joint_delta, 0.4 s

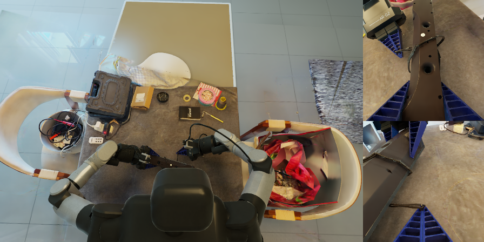R joints -60 -41 86 -61 22 -47 -21, 349 -7 47, -10 87 -48, 99 6 -10, 3. L joints -27 56 -41 -88 -66 -58 19, 300 107 79, -9 -81 -58, -94 27 -23, 52. Camera 37 -23 1312, 37 0 -93, -1 -100 0

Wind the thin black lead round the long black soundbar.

R493503512493511521509497 L496485485523485501508459
